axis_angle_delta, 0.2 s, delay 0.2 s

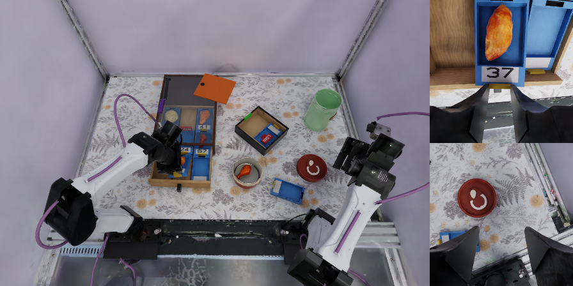R 175 -409 216, 63 -29 -72, -42 -91 0, 64. L 198 161 109, 28 -14 -95, 6 -99 16, 30. Camera -174 -3 966, 49 3 -87, 1 -100 -2

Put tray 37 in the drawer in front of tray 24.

right position: 0.0 0.0 0.0; rotation: -0.59 -0.29 0.75 0.1; gripper: 6.4
left position: 1.7 0.0 -1.6; rotation: 0.73 -0.65 -0.21 6.4; gripper: 2.4
